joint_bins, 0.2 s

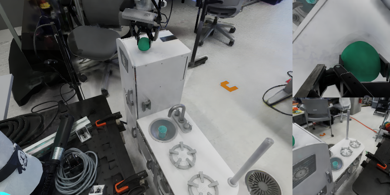R joints 25 41 15 -84 -12 121 -4, 568 419 413, -4 -2 -100, -73 68 2, 56. Camera 281 -330 874, 26 65 -72, 93 -37 0

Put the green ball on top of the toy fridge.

128 128 128 128 128 128 128 47
